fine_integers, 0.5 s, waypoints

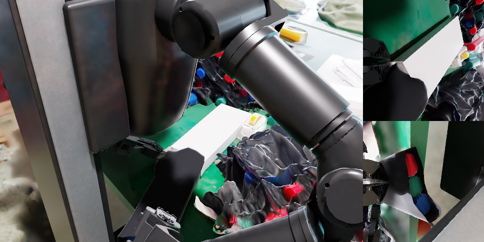R -48 -122 49, 51 56 -65, -42 82 38, 0. L 138 76 25, 75 -35 -56, -41 -91 3, 2. Camera -402 -561 716, 57 59 -57, 72 -70 0
-4835,-12198,4947,-3614,23510,6903,0,13757,7578,2522,25456,-5184,13347,153

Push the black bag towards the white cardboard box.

-5119,-13278,3878,-3760,23743,6461,0,13997,7564,2700,25415,-5155,13420,0
